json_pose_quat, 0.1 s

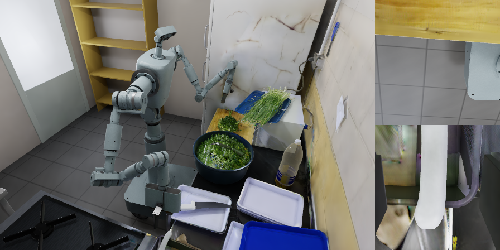R 295 -759 156, 5 -38 -92, -99 11 -10, 46. L 428 411 175, -18 -1 -98, -1 -100 1, 88. Base. Head -17 49. Camera 528 -1262 1045, -19 80 -56, 97 23 0
{"right": {"position": [0.295, -0.759, 0.156], "rotation": [0.110, 0.646, -0.737, 0.164], "gripper": 0.046}, "left": {"position": [0.428, 0.411, 0.175], "rotation": [0.006, 0.996, -0.007, -0.088], "gripper": 0.088}, "base": [0.000, 0.000, 0.000], "head": [-0.299, 0.849]}

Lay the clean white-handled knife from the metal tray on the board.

{"right": {"position": [0.297, -0.759, 0.153], "rotation": [0.104, 0.645, -0.739, 0.161]}}
